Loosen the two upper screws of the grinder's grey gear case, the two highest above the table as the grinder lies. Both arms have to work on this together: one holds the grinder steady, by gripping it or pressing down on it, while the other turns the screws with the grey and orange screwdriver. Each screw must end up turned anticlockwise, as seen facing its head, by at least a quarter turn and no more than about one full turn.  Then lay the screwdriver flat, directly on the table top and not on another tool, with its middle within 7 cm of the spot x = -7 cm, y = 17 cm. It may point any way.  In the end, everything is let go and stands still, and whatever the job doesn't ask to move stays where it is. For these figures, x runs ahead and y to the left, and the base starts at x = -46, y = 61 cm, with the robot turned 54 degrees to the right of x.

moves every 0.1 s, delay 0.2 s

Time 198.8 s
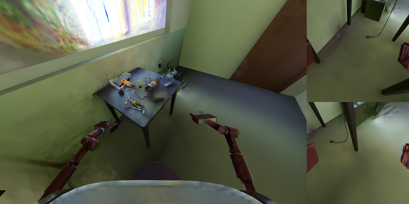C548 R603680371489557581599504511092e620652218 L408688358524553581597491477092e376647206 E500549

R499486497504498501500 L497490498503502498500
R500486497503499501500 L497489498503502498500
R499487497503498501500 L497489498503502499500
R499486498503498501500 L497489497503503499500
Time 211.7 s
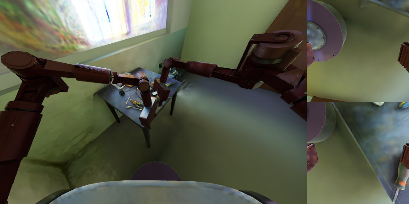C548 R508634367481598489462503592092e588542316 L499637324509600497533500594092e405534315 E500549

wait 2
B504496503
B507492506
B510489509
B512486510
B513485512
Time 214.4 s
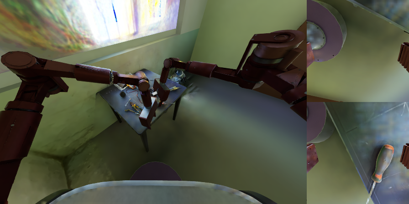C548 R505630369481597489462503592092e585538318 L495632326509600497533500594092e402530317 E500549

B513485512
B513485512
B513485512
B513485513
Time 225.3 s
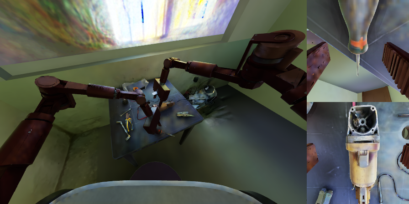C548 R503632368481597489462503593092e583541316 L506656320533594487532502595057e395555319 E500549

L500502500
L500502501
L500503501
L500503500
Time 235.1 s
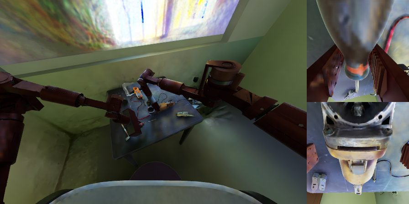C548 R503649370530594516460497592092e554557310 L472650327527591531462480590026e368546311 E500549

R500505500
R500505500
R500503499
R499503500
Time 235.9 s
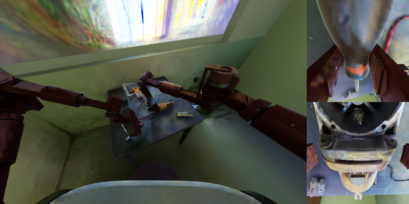C548 R502653370530594516460497592092e554562310 L472650327527591531462480590026e368546311 E500549

R500503500
R500503500
R500503499
R500503499e503509501
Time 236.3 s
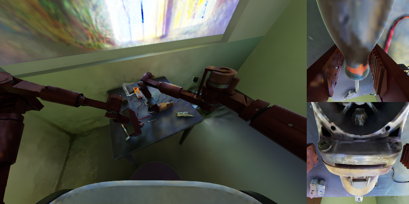C548 R502654369530594515460498592092e554563310 L472650327527591531462480590026e368546311 E500549

R500503500e503510501
R499503500
R499502500
hold
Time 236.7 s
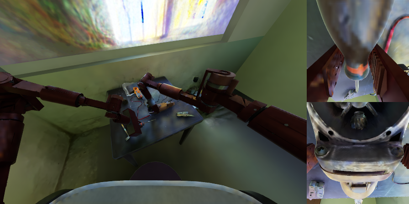C548 R502655370530594516460497592092e554566310 L472650327527591531462480590026e368546311 E500549

hold
hold
hold
R500500500500500500460
R500500500500500500460
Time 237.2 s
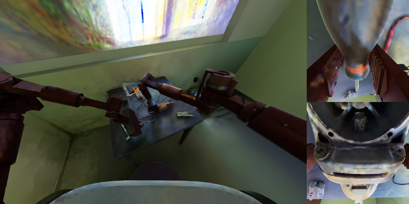C548 R502656369530594516460497592092e554566310 L472650327527591531462480590026e368546311 E500549

R501500500500500500460
R500500500500500500460
R499500500500500500460
hold
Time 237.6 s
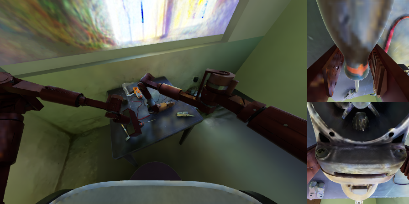C548 R502656369530594516460498592076e554566310 L472650327527591531462480590026e368546311 E500549

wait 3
L497500505505500501490
L494500511508500503490
L494501513509501504490
L495501511508501503490e503509502
L495500510507500504490e502511502
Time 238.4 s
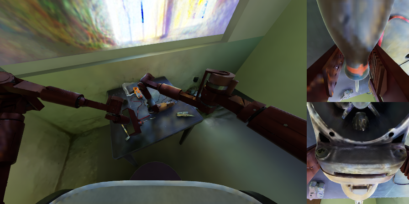C548 R502656369530594516460498592076e554566310 L470650331525589539462472588026e369546312 E500549

L494501511508500504490
L495501512509501504490
L496500510507500503490
L496500509506500503490
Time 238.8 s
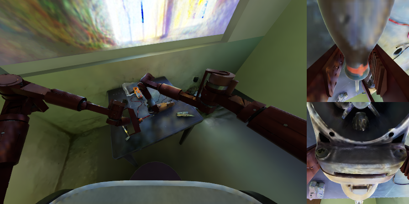C548 R502656369531594516460498592076e554566310 L467650337519584551465457583026e371550313 E500549

L495501509507500503490e502513502
L495501509507500503490e500516501
L496501508506500503490
L497501507505501502490
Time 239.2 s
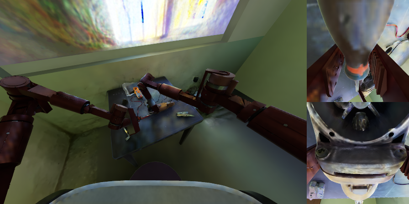C548 R502656369531594516460498592076e554566310 L465650340516580558466449579026e374552314 E500549

L498500504503501501490
L497500504504500502490
L497500506507500503490e506514502
L498501505507500503490e506516502
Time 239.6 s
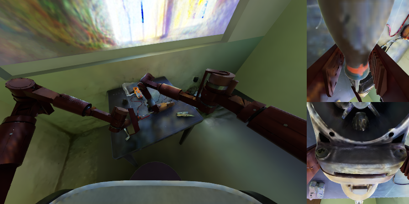C548 R502656369531594516460498592076e554566310 L464650343514576564468442575026e375555315 E500549

L499502503506500503490
L499501503505500503490
L500500502503500501490
L499500502505500502490
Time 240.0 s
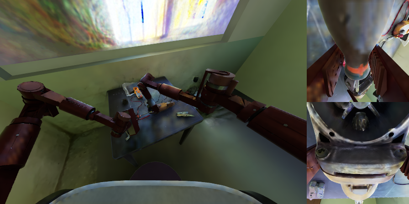C548 R502656369531594516460498592076e554566310 L463650346511569571471434569026e378559316 E500549

L498500503507500503490
L499501503507501503490
L500501503506501503490
L500500502505500502490
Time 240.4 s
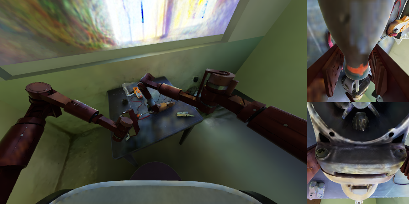C548 R502656369531594516460498592076e554566310 L462650347508562578474426562026e382561317 E500549

L500500502505500502490
L500501502506500503490e523491505
L500501503506500503490e528487505
L500499504507501503490
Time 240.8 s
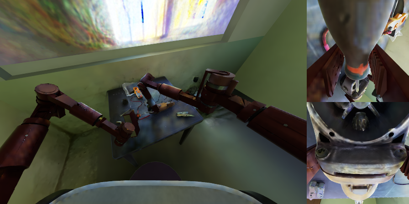C548 R502656369531594516460498592076e554566310 L462651347506557582476421557026e387563318 E500549

L500500502505501503490
L502500501503500502490e524487502
L502500501503500501490e529482502
L503499502503501502490
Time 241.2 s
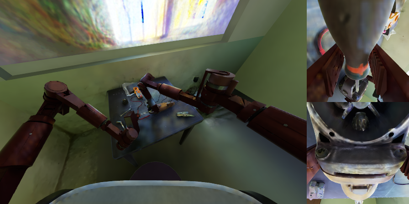C548 R502656369531594516460498592076e554566310 L462651348505551586480416551026e395560319 E500549

L503499502503500501490
Le516492500
Le512490500
hold
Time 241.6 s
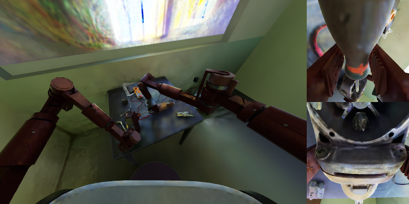C548 R502656369531594516461498592076e554566310 L463651349504547588481414547026e403557320 E500549

hold
hold
hold
hold
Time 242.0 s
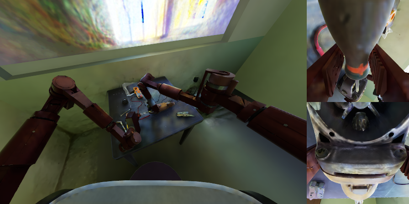C548 R502656369531594516461498592076e554566310 L463651349504547588481414547026e406555320 E500549

L502500500
L504501500
L503500500e518486499
L503500499e523481498
L504499500
L503500500
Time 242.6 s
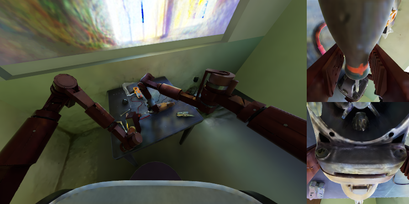C548 R502656369531594516461498592076e554566310 L464651349504547588480414547026e410552320 E500549

L503500500e515488497
L503500500e520485496
L503499501
L502499501
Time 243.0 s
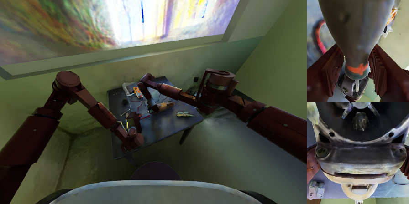C548 R502656369531594516461498592076e554566310 L465651349504547588481414547026e416549319 E500549

L502499500
L503500501e512491497
L503500501e514490496
L503499500
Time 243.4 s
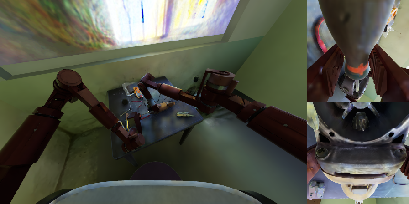C548 R502656369531594516461498592076e554566310 L466651349504547588481414547026e419547318 E500549

L502499501
L502500501
L503500501
L502500501
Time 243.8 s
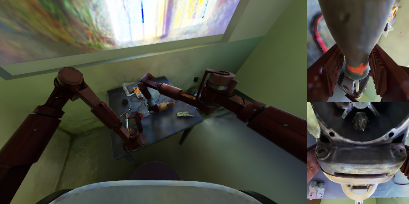C548 R502656369531594516461498592076e554566310 L467651349504547588481414547026e422545317 E500549

Le505496498
Le505495498
hold
hold
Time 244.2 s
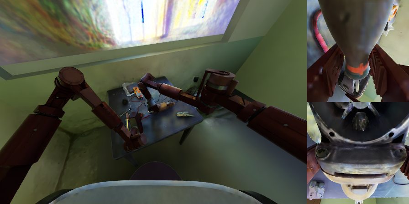C548 R502656369531594516461498592076e554566310 L468651349504547588481414547026e423544317 E500549

hold
L501500501
L502500501
L503500500
L503500501
hold
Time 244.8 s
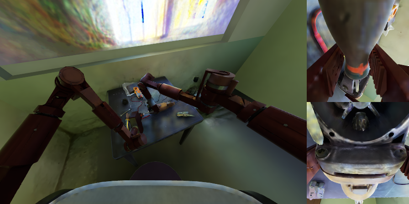C548 R502656369531594516461498592076e554566310 L469651350504547588481414547026e424544317 E500549

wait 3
L501500499
L501500498
hold
hold
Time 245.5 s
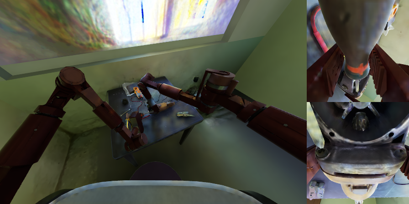C548 R502656369531594516461498592076e554566310 L469651350504547588481414547026e424544317 E500549

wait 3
L502500500
R499500499 L503499500
L503499500
L503500501
L503500501
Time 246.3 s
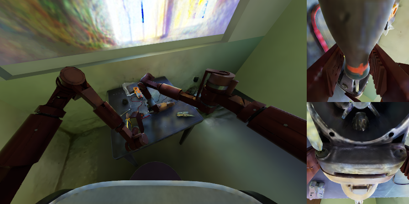C548 R502656369531594516461498592076e554566310 L470651350503547588480414547026e425544317 E500549

R498500499e502507500 L503499500
R498500499e502508500 L503499500
R498500499 L503499501
L503499501
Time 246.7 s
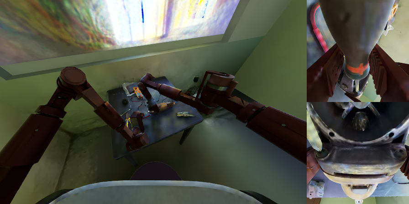C548 R503656370532594516460498592076e554568310 L470651350503547588480414546026e426544317 E500549

R498500499 L504499501
R498500499 L504499501
R497500498 L505499500
R497500498 L504499500
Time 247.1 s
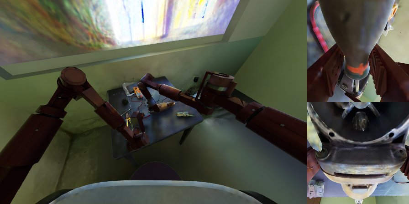C548 R503656370532593516460498592076e554569310 L471651350502547588480414546026e426544316 E500549

R497500499e502506500 L503499501e495503501
R498500499e502506500 L503499501e495503501
R497500498 L503499500
R497500498 L502500500
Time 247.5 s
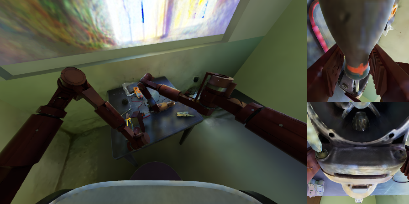C548 R503656370533593516460498592076e554569309 L471650350502547588480414546026e425545317 E500549

R498500499 L502500500
R497500499 L503499500
R497500498 L503499500
R497500498 L502500500
R497500499 L502499501
R497500499 L503499501
R497500498 L503500500
R497500498 L502500500
R497500499 L502499500
